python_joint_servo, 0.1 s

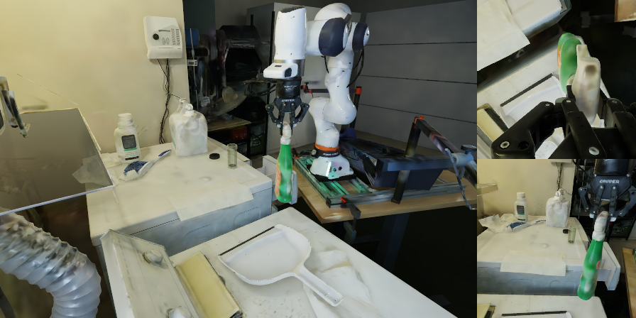R joints 21 -6 26 -109 3 104 -40, 358 398 244, -2 -2 -100, -100 9 2, 28. Camera 618 1159 482, -12 -91 -39, -99 14 -1
arm.servo_j([0.362, -0.101, 0.452, -1.898, 0.046, 1.815, -0.693])
arm.gripper.move(0.028)

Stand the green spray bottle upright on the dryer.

arm.servo_j([0.408, -0.052, 0.486, -1.894, 0.017, 1.882, -0.950])
arm.gripper.move(0.000)
